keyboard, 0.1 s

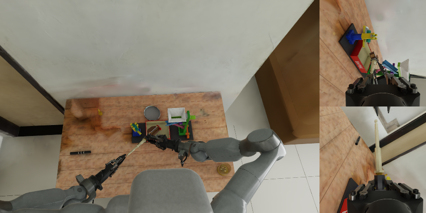R -66 1134 356, -92 24 31, -6 -87 50, 25. L -180 1055 232, 61 35 71, 20 -94 28, 30. Camera 1272, 0 90 44, 100 0 0

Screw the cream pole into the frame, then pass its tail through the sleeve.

R> x25 L> d2 f3 w2
